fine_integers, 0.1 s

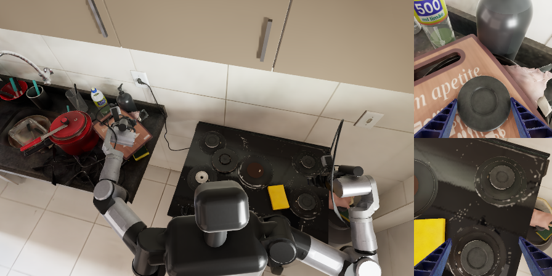R 250 -504 165, 53 -1 -85, -1 -100 0, 86. L 693 411 133, 79 18 -59, 23 -97 2, 69. Camera -141 22 1251, 52 -4 -85, -10 -99 -2
25000,-50373,16472,30160,-67,8619,8562,69288,41131,13289,-27068,-3301,-13713,6949

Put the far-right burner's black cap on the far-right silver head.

24975,-50392,16453,30159,-76,8605,8596,69288,41135,13296,-27094,-3284,-13670,5622
